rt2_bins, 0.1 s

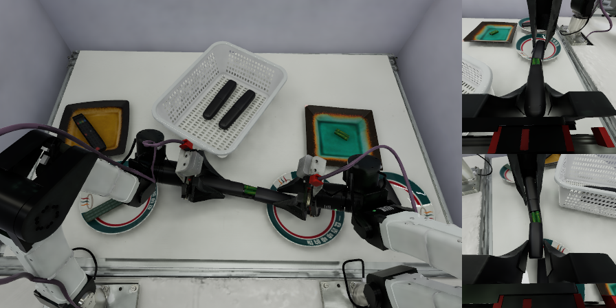R 221 -121 76, 27 91 -32, 96 -29 -3, 32. L 251 21 66, -13 -98 -14, -99 12 4, 35. Camera 1 5 707, 47 -1 -88, -2 -100 1

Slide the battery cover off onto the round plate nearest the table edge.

0 128 128 128 128 127 128 255 128 128 128 128 128 128 255
